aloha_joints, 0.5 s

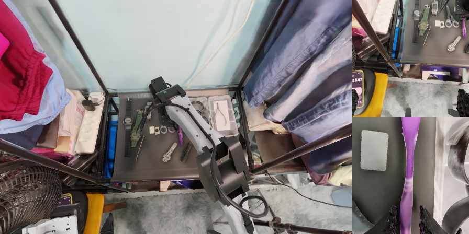R joints 22 139 119 -65 15 24, 466 -43 18, 16 -21 -97, -7 -98 20, 23. L joints -10 40 76 -83 -7 -8, 149 185 300, 69 0 -73, 0 -100 0, 94. Camera 152 8 754, 41 -5 -91, -11 -99 0
[-0.176, 0.699, 1.334, -1.448, -0.114, -0.135, 1.00, 0.391, 2.431, 2.075, -1.140, 0.261, 0.427, 0.25]

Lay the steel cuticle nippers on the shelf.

[-0.176, 0.699, 1.334, -1.448, -0.114, -0.135, 1.00, 0.360, 2.293, 2.138, -1.232, 0.240, 0.389, 0.26]
